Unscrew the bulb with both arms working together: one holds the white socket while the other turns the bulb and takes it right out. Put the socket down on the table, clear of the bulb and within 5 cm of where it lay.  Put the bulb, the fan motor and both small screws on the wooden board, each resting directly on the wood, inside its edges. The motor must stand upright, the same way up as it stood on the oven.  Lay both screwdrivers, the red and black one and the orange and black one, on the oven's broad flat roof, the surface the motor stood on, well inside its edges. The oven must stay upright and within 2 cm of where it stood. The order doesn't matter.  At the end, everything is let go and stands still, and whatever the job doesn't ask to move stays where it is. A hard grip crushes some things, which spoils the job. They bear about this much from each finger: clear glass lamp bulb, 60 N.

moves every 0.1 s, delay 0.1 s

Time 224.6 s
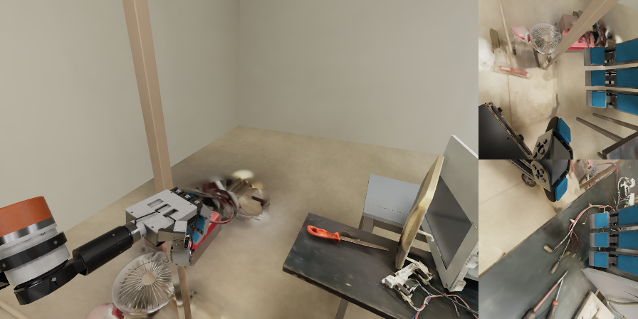C526 R667620281494599512476510403057e652608181 L466610352491599505504495600040e365581307 E500524

hold
hold
hold
R495497502500499500500
R490495505500497499500
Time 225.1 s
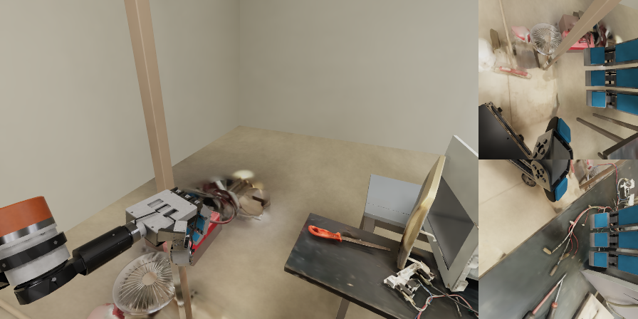C526 R670620285494599512476510403057e655608185 L469610356491599505504495600040e367582311 E500524

R489495506500495498500
R489495505500495498500
R488494505500496498500
R488494506501496498500
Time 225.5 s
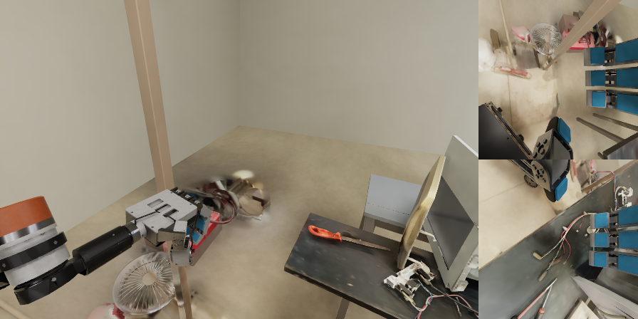C526 R665618287495599512483511402057e657607186 L469610356491599505504495600040e367582311 E500524

R489495506501495498500
R491496505500496498500
R491495505500497499500
R489495505500497499500
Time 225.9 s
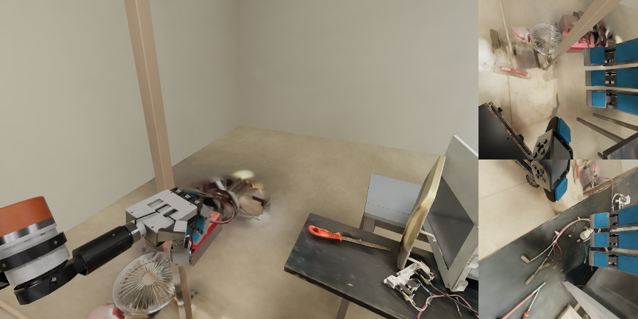C526 R660616290497599512489512401057e659607187 L469610356491599505504495600040e367582311 E500524

R488495506501496498500
R488495506501496498500
R489495506500496499500
R489495506500496499500
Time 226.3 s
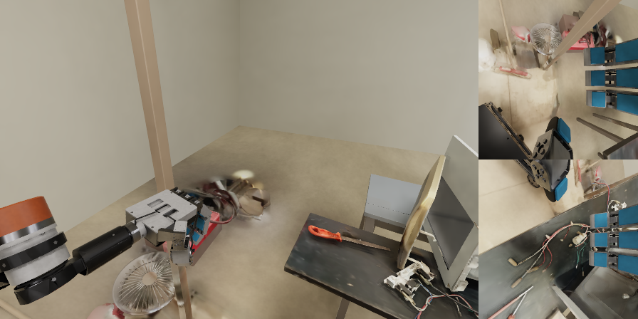C526 R656613292499599513494513401057e661606189 L469610356491599505504495600040e367582311 E500524

R488495506501496499500
R490496505501497499500
R490496506501497499500
R489496507501497499500
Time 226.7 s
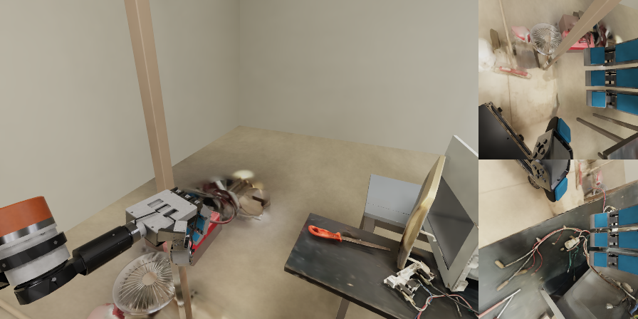C526 R651612295500599514500514401057e664606191 L469610356491599505504495600040e367582311 E500524

R488496506501497499500
R488496506500496499500
R489496507500496499500
R489495507501497499500e504505510
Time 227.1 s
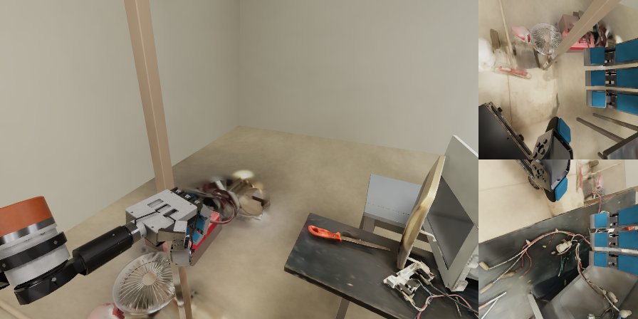C526 R646610298500599515505515401057e666606194 L469610356491599505504495600040e367582311 E500524

R488495506501497500500e503506510
R490496506501497499500
R490497506501497499500
R489496507
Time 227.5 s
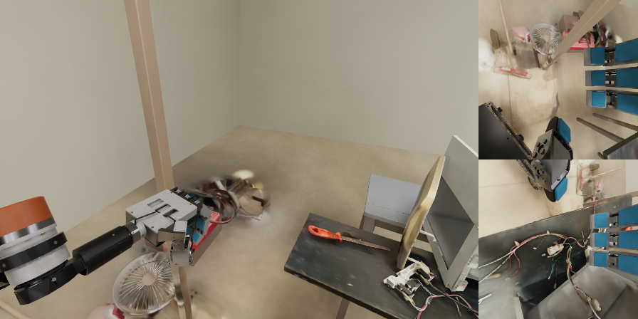C526 R641608300501599516510516402057e668607198 L469610356491599505504495600040e367582311 E500524

R488496507501498500500
R488497506501497500500
R488497507501497500500
R488496507501497500500
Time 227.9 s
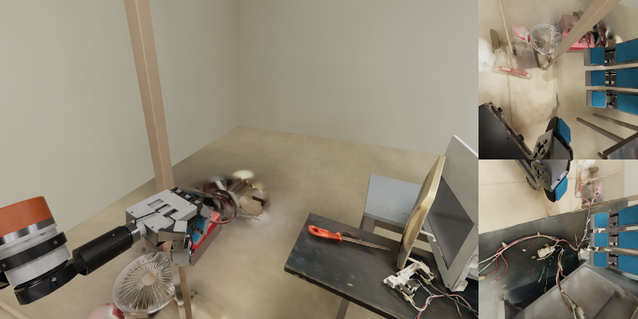C526 R637607303500599517513517402057e670607201 L469610356491599505504495600040e367582311 E500524

R489496507
R490497506501498500500e502505511
R490497506e501507512
R489497508501498500500
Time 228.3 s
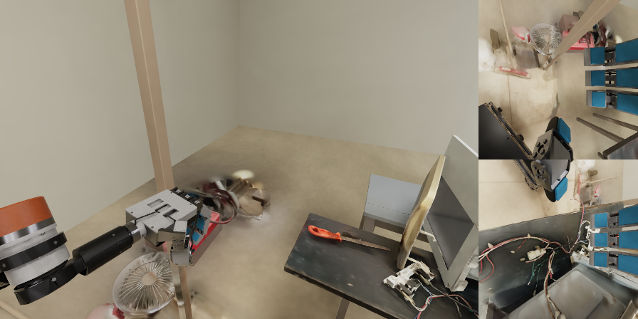C526 R632606306499598518516518403057e671608206 L469610356491599505504495600040e367582311 E500524

R489497508501498500500
R489497507501498501500
R488497507
R488497508501498501500
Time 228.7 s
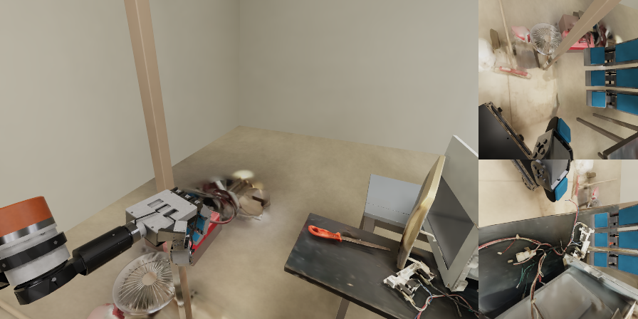C526 R627604310498598520519520404057e672609210 L469610356491599505504495600040e367582311 E500524

R488498507
R491498506501498500500
R491498506
R489498508501499501500
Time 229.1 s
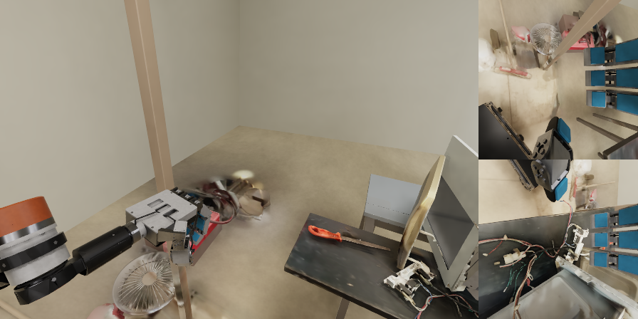C526 R623604313497598521521521404057e673610214 L469610356491599505504495600040e367582311 E500524

R488498508e497509513
R488498508501499501500e497509514
R489497509
R489498508501499502500
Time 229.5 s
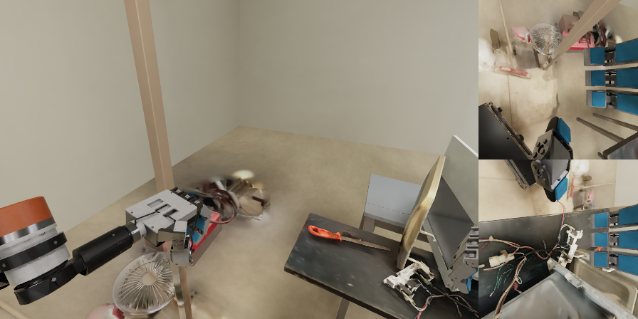C526 R618603316495597522522522405058e673613219 L469610356491599505504495600040e367582311 E500524

R489498508
R490498507
R490499506501499501500
R489500508
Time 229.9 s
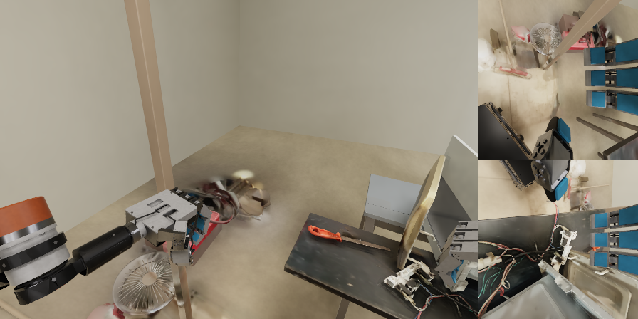C526 R613602319493597523522524406058e673614224 L469610356491599505504495600040e367582311 E500524

R489499509501500502500
R489499508
R489499508500500502500
R489499508e494509512
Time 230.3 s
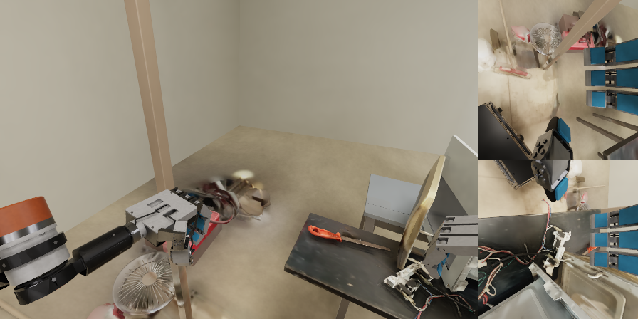C526 R609602323491597524522526406058e671616228 L469610356491599505504495600040e367582311 E500524

R489499508501500502500e493510512
R491498508
R490500507500501502500
R489501509
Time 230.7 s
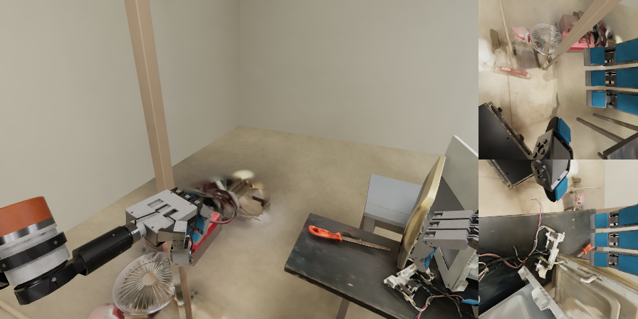C526 R604602327489596525521527406058e669619232 L469610356491599505504495600040e367582311 E500524

R489501509501501502500
R490500509
R489500508500501502500
R489500509500501502500
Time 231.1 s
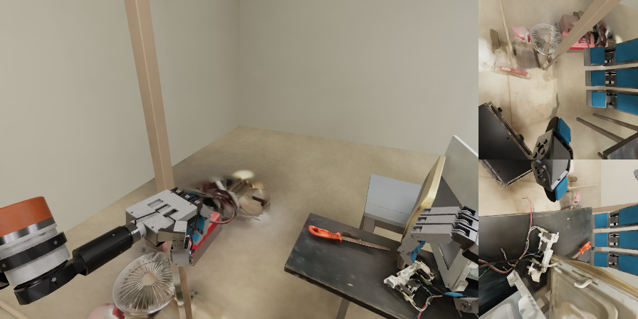C526 R600602331487596526518528406058e667621236 L469610356491599505504495600040e367582311 E500524

R489500509501501502500e490509510
R491500507e490509508
R491500508500502502500
R490501509500502503500
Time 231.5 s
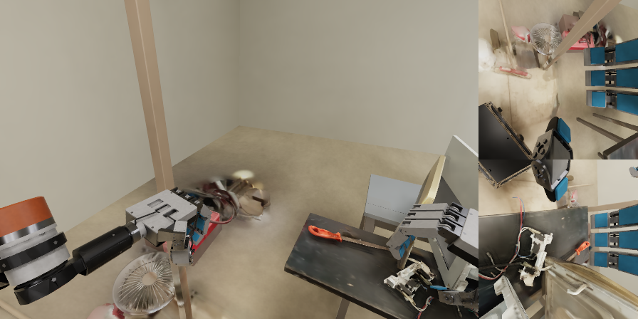C526 R596602334485595527516529406058e664624239 L469610356491599505504495600040e367582311 E500524

R489502509500502503500
R489502509500503502500
R490502509501502502500
R490502509501502502500
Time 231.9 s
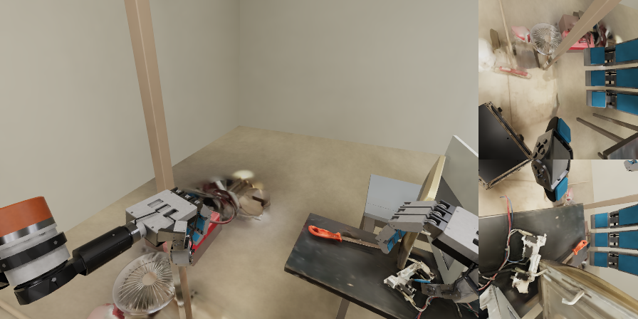C526 R592603338482594528511530405058e661626242 L469610356491599505504495600040e367582311 E500524

R489501509500503502500
R491501507
R491502508500502502500
R491503510500504503500
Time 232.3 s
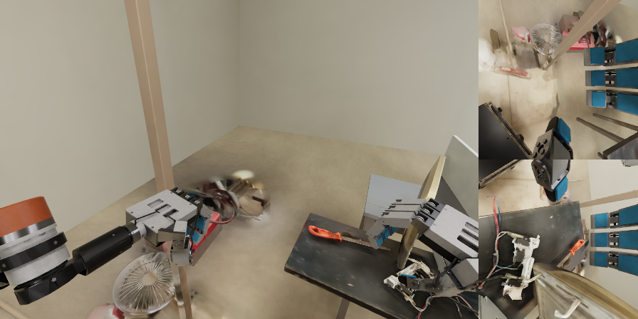C526 R588604342481594529507531405058e659628244 L469610356491599505504495600040e367582311 E500524

R490503509500504502500
R490503509500504501500
R490503510500504502500
R490503510500504502500
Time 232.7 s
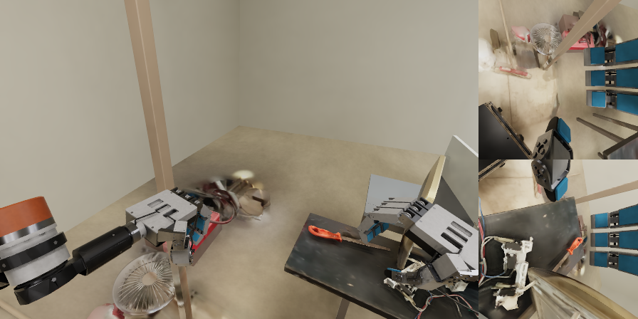C526 R584605347480593531500531405058e657629247 L469610356491599505504495600040e367582311 E500524

R490503509500504502500
R493502506
R494503507499504501500
R493504510499506501500
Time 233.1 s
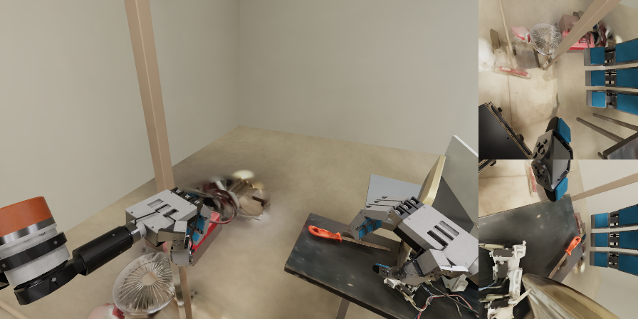C526 R580606350479592532493531405058e657628250 L469610356491599505504495600040e367582311 E500524

R492506509499506499500
R491505509499506500500e504489518
R490505509499506501500
R493503507499504501500
